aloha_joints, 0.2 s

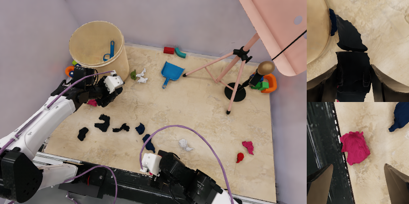R joints 63 72 42 -30 -15 -12, 88 -41 80, -1 57 -82, 98 -16 -12, 81. L joints 0 91 61 -30 18 44, 370 267 89, 47 -34 -81, -72 -68 -14, 47. Camera 150 5 751, 32 7 -94, 19 -98 0
[-0.006, 1.597, 1.071, -0.521, 0.322, 0.770, 0.53, 1.107, 1.249, 0.741, -0.515, -0.262, -0.202, 0.90]

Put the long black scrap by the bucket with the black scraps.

[0.226, 1.499, 1.030, -0.888, 0.577, 1.380, 0.04, 1.108, 1.245, 0.744, -0.516, -0.268, -0.205, 0.91]
